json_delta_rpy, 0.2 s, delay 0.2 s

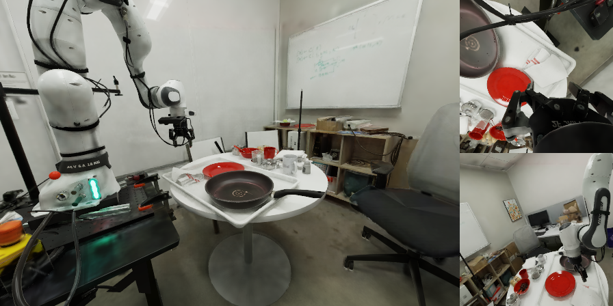R 385 215 193, -1 0 -100, -65 76 0, 88. Camera 110 -711 415, 51 82 -28, 84 -54 -5

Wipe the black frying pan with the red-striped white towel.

{"done": true}
